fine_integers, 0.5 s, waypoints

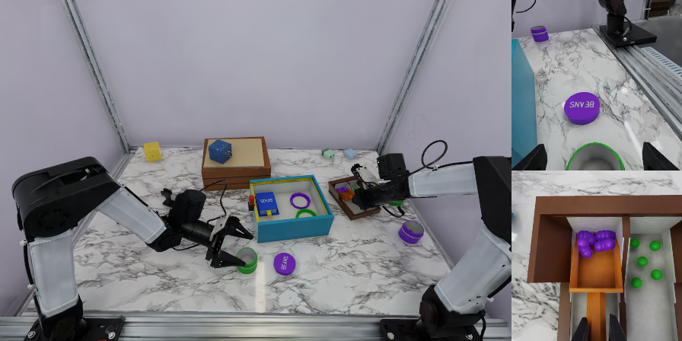R 390 -350 52, 56 20 -80, 31 -95 -2, 14. L 181 21 80, -22 -94 -27, -97 24 -5, 77. Camera -180 1 658, 76 -1 -64, 0 -100 1
38974,-34982,5187,-28428,-4389,-9305,1362,18123,2096,7998,11757,-15602,9506,7690

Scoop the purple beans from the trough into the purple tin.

39879,-35083,6587,-27427,-4513,-12085,0,18132,2095,8007,11750,-15608,9513,7726
